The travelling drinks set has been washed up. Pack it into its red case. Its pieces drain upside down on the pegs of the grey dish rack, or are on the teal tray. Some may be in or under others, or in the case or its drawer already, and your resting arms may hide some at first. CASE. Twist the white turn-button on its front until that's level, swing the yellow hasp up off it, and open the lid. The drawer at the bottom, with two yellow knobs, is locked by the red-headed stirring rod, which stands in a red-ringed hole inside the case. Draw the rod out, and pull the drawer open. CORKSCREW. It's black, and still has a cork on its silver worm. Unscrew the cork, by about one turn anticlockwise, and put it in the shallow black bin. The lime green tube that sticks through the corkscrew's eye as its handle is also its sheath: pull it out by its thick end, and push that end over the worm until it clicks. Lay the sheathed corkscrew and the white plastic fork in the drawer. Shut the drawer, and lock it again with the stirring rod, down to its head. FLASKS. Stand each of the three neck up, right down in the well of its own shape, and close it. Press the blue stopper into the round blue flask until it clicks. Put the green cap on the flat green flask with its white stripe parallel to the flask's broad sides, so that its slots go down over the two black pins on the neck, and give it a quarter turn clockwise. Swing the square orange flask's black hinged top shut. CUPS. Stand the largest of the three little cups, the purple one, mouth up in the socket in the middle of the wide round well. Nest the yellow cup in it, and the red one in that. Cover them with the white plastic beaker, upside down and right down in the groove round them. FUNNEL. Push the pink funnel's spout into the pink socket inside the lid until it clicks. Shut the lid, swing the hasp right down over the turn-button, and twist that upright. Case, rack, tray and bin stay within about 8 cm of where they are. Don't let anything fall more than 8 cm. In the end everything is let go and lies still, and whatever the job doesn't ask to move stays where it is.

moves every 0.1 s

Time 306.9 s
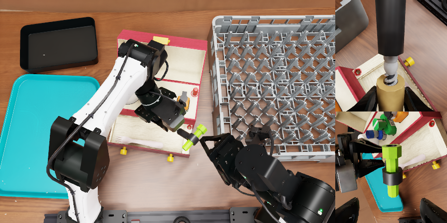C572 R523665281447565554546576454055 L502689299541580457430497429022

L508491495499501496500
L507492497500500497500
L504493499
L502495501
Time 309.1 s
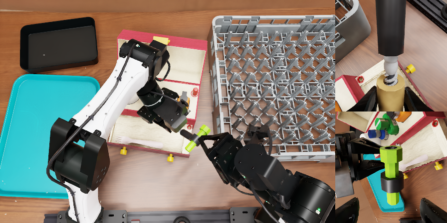C572 R522665281446564555545577455055 L504687298543579456430499429022

R499506504501496499500
R498506504501496500500
R498505503501496500500
R497505503501496500500
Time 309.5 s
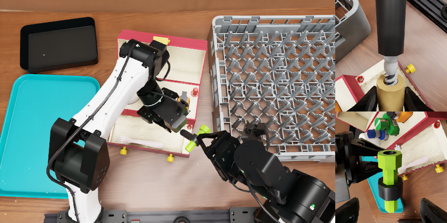C572 R521667283444563554546578457055 L504687298543579456430499429022

R497504504501497501500
R498504503501497501500
R498506503
R496505503
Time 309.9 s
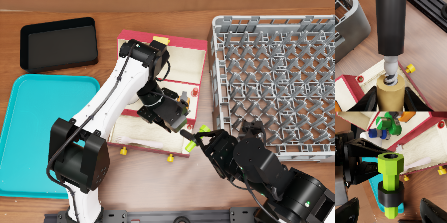C572 R520669284443562554546579459055 L504687298543579456430499429022

R497504503
R497505504
R497505504
R497504503
